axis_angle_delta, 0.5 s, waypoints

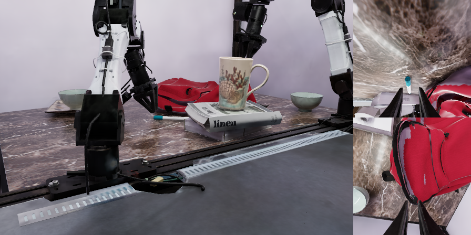R 361 -287 184, 4 27 -96, 93 34 13, 20. L 363 111 39, -19 -31 -93, 76 -65 6, 31. Camera -552 563 269, 83 -49 -25, -51 -86 -1

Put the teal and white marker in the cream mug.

right position: 0.0 0.0 0.0; gripper: 2.0
left position: -0.8 -0.3 -2.1; rotation: 0.49 0.83 -0.27 2.7; gripper: 1.4
